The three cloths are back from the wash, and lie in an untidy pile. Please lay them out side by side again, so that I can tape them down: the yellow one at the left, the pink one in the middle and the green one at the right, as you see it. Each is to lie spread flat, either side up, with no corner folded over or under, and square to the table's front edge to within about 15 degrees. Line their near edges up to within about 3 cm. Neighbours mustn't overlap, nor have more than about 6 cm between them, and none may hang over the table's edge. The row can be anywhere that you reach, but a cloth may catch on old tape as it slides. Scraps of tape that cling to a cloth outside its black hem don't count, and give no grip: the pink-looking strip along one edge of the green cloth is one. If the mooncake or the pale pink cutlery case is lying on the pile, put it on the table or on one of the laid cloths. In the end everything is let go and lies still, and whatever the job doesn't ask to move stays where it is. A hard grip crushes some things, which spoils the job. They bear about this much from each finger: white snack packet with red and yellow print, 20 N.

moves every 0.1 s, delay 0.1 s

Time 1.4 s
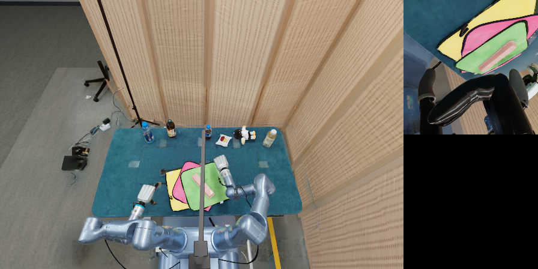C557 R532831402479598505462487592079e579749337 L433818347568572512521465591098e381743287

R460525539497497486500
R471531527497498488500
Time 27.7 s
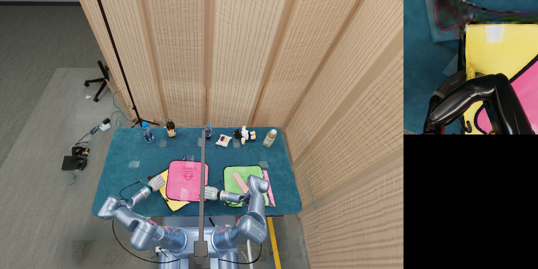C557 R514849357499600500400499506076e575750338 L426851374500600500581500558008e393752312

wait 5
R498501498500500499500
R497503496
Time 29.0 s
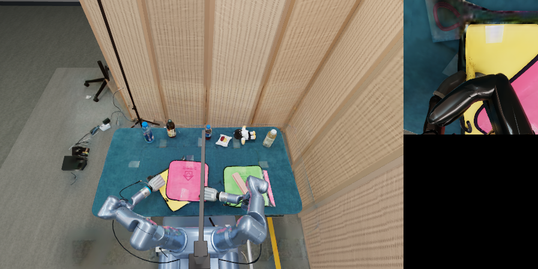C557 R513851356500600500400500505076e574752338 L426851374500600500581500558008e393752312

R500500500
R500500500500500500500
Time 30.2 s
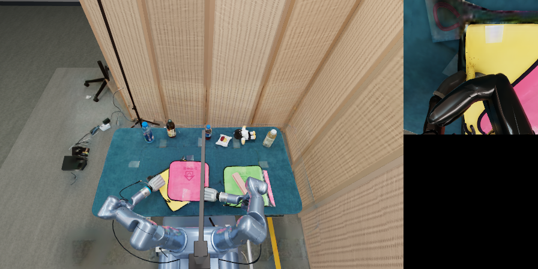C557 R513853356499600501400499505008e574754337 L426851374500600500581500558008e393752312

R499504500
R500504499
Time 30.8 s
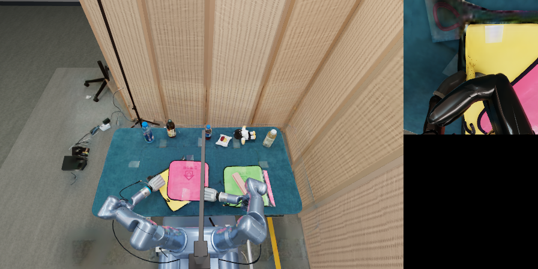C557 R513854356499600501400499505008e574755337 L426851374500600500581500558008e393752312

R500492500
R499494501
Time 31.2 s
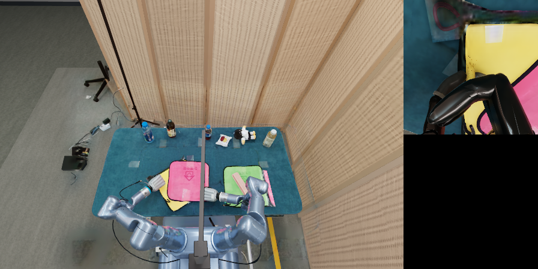C557 R513852356499600500400499505008e574753337 L426851374500600500581500558008e393752312

R499498502
R499498502
R499498502
hold
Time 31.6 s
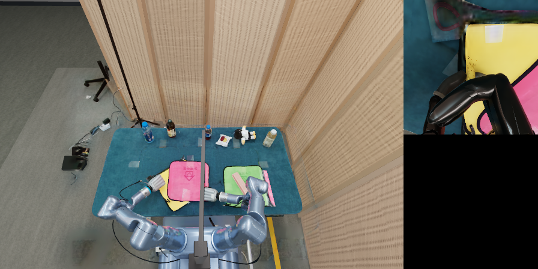C557 R513852356499600501400499505008e574753337 L426851374500600500581500558008e393752312

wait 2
R501500499 L495500499500499500497
R503500498499500499496 L491500498500497500497
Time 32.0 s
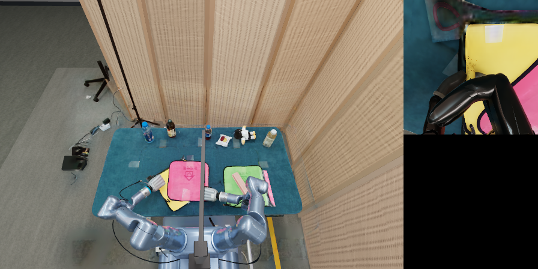C557 R513852356499600501400499505008e574752337 L426851374500600500581500558008e393752312

R507500496 L482500495500493500497
R510501495 L476499492500490500497
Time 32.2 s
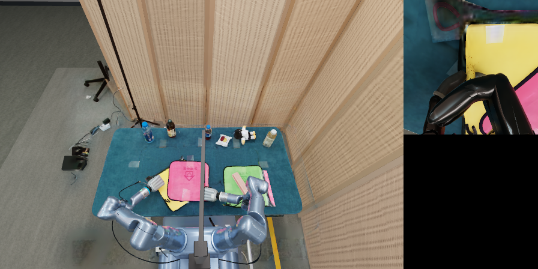C557 R514852356500600500400500505008e575752337 L423851372500600500579500562008e392752310

R512501494 L472499487500486500497
R513501492500499500496 L472499484500483500497
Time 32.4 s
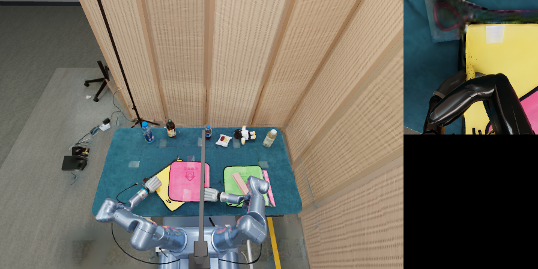C557 R516852355500600500400500505008e576752337 L417851370499600501573500568008e390752307

R513500493 L475501481499482499497
R512500494 L477501480499482499497
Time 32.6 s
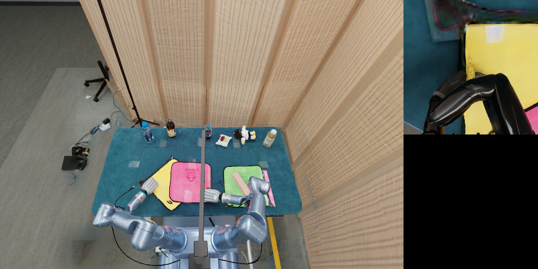C557 R518852353500600500400500504008e577752337 L412851366499600500564500577008e388752302

R512500495 L480501478500482499497
R511501494 L482501478500481499497
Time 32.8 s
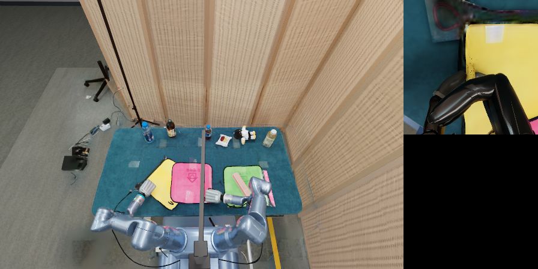C557 R520851352500600500400500504008e578752336 L408851362499600500554501584008e386753296

R511501494500499500496 L485499478500481499497
R512500494 L487498479500481499497
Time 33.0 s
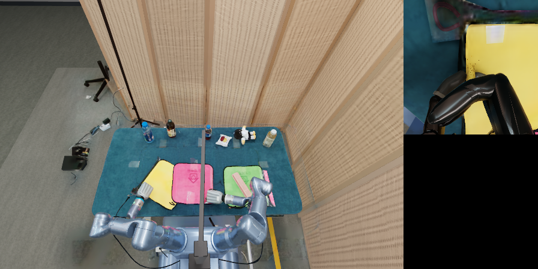C557 R522851351499600500400499503008e580752335 L405852357499600499543501590008e386754291

R513500495 L486499477501481499497
R512500496500499500496 L486499476501482498497
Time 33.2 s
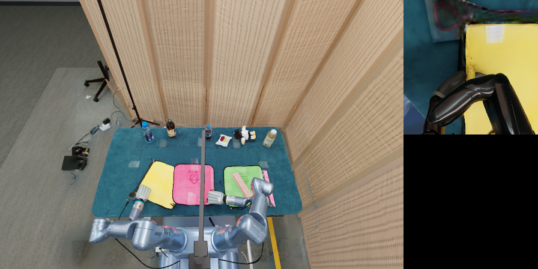C557 R524851350499600500400499503008e581752335 L403852352499600499531501595008e386756286

R512500495 L485499476501482499497
R513500494 L484498477501483500497
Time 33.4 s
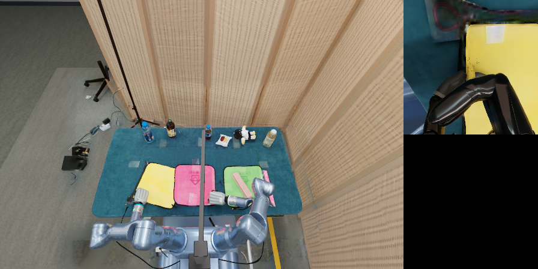C557 R526851349499600500400499502008e582752334 L400852347499600499520501598008e386758282

R513501494 L485499480501486499497
R512501495 L484499483501488500497
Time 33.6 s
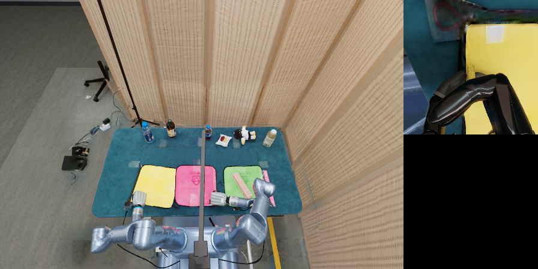C557 R528851348499600500400499502008e583752334 L398852343500600499512501599008e387759279

R509500496 L487498488501492500497
R506500497 L491498492501495500497
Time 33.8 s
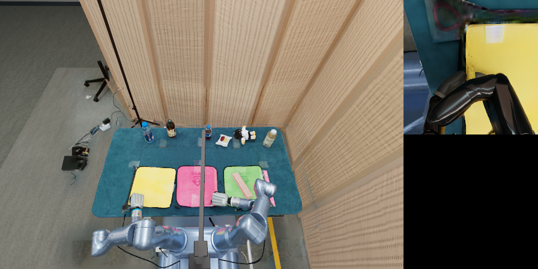C557 R530851347499600500400499502008e584752333 L395852339500600499504501600008e387760276

R503500498 L494498497
R502501499 L497499499
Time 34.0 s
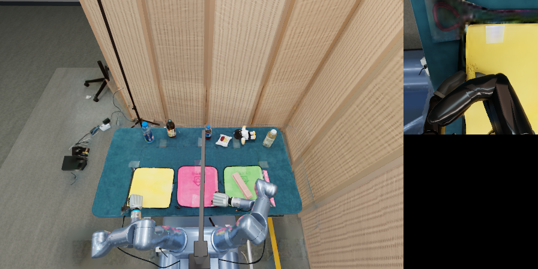C557 R531851347499600500400499502008e584751333 L394852338500600500503500600008e387760275

L498499500
L499499500
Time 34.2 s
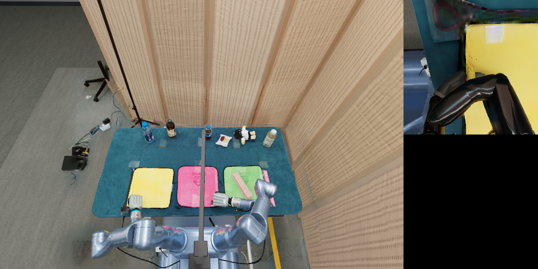C557 R531851347499600500400499502008e584751333 L393852338500600500502500600008e387760275

L499498501
L499498501
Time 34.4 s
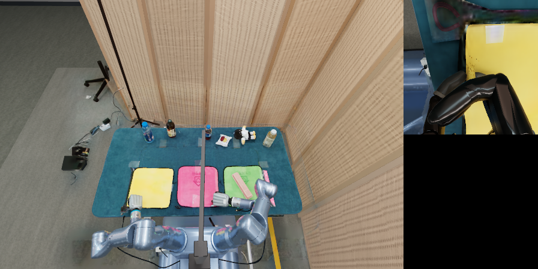C557 R531851347499600500400499502008e584752333 L393852338500600500502500600008e387760275

hold
hold
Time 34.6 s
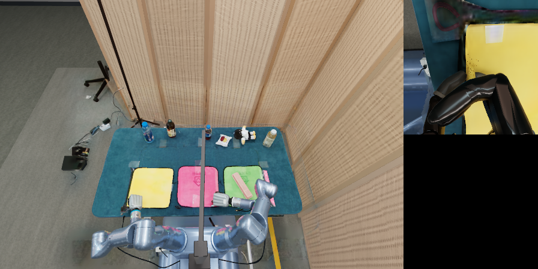C557 R531851347500600500400500502008e584752333 L393851338500600500502500600008e387760275

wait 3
R499499499500499500540 L500499500500500500540
R499498499500499500540 L499499500500500500540
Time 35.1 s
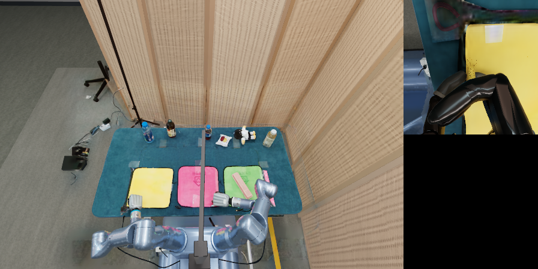C557 R531851347500600500400500502013e584752333 L393851338500600500502500600014e387760275

R500491500500500500537 L499491500500500500540
R500483501500500500519 L500483500500500500524
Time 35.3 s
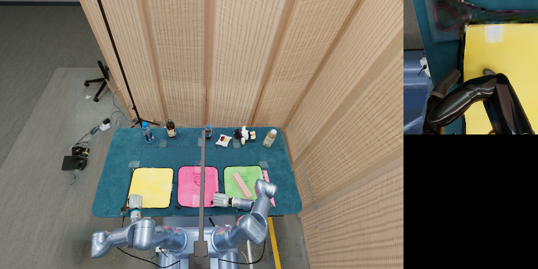C557 R531850346499600500400499502040e585750333 L393850338500600500502500600042e387758275

R504466502500502499511 L495465500500499500514
R508452501500504499505 L490451500500497500506
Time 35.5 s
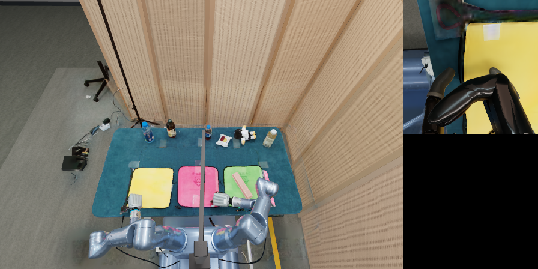C557 R532844346500600500400500502046e586744334 L393844338500600500502500600052e385753274

R526452500500509500505 L469452500500494500500
R542459499500512500505 L454461498500493500500
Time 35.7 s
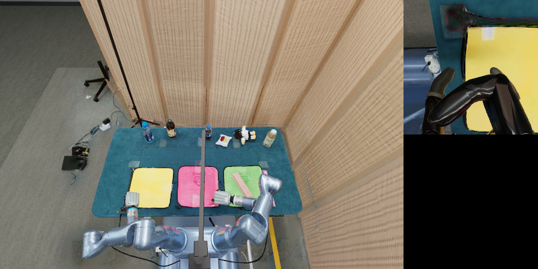C557 R535834347499600500400499507046e589736334 L388833339501600501498499600052e382744274

R549476498500512499500 L449478496499494501500
R545487499501510499500 L456492497498496500500
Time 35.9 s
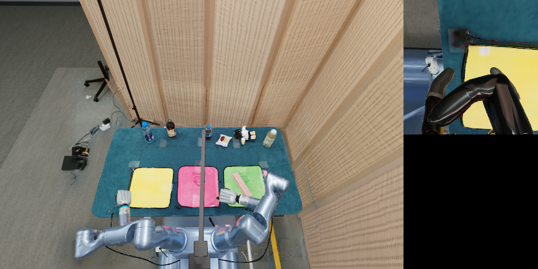C557 R543830346500600500401500514047e593732332 L379828338500600501493499600052e380737274

R533495498500507499500 L468499497498497500500
R523497500500505500500 L479500498
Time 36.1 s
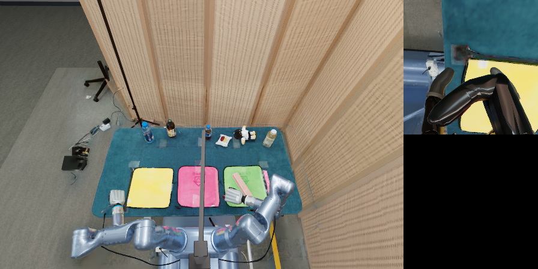C557 R552828346501600499402501521047e597729329 L369826337499600501489499599052e380732274

R510498501 L493502499
R504499501 L499502499
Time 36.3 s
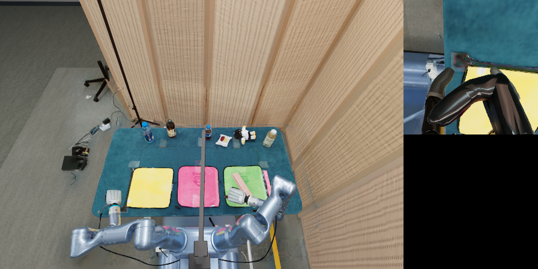C557 R555827346500600499403500523047e598729328 L366826337499600501489499599052e380731274

L503502499
L503502499
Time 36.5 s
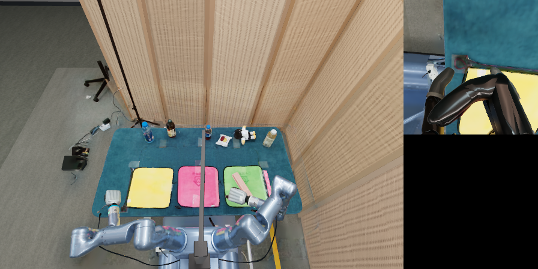C557 R555827346500600500403500523047e598729327 L367826337499600501489499599052e380730274

L503503499
L503503499
L502502499
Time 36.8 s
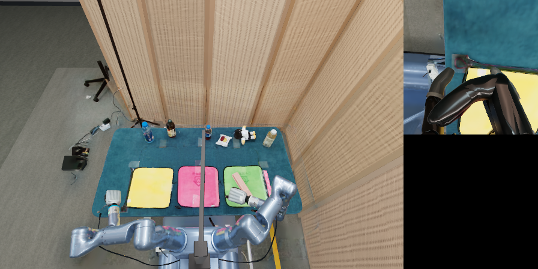C557 R555827346500600500403500523047e598729327 L367827337500600500489500599052e380730274

hold
hold
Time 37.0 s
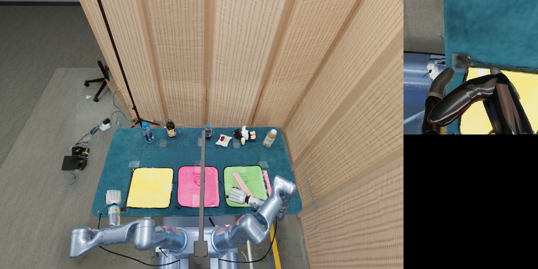C557 R555827346500600500403500523047e598729327 L367827337500600500489500599052e380730274

hold
hold
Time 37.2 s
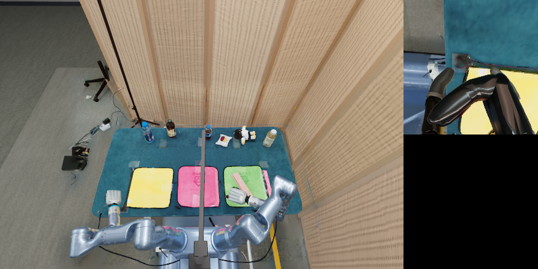C557 R555827346500600500403500523047e598729327 L367827337500600500489500599052e380730274

hold
hold
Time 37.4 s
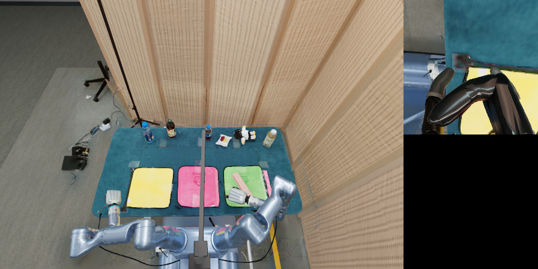C557 R555827346500600500403500523047e598729327 L367827337500600500489500599052e380730274

hold
hold
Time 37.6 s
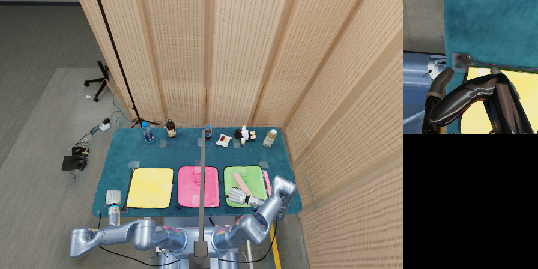C557 R555827346500600500403500523047e598729327 L367827337500600500489500599052e380730274

hold
hold
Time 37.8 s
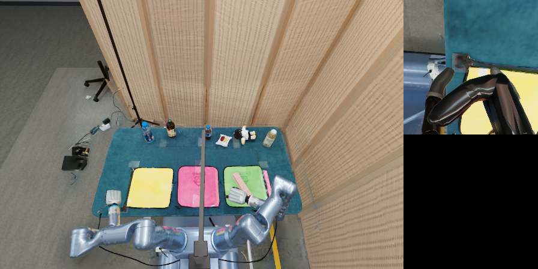C557 R555827346500600500403500523047e598729327 L367827337500600500489500599052e380730274

hold
hold
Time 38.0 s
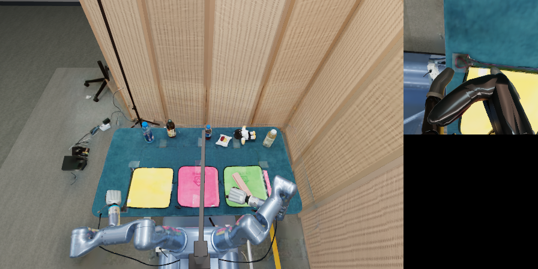C557 R555827346500600500403500523047e598729327 L367827337500600500489500599052e380730274

hold
hold
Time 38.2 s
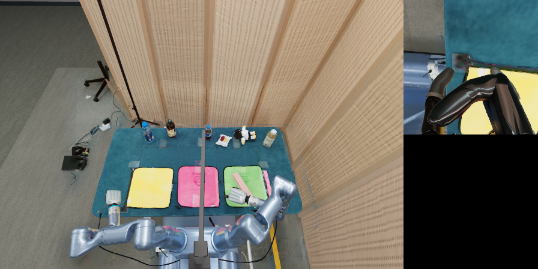C557 R555827346500600500403500523047e598729327 L367827337500600500489500599052e380730274

done
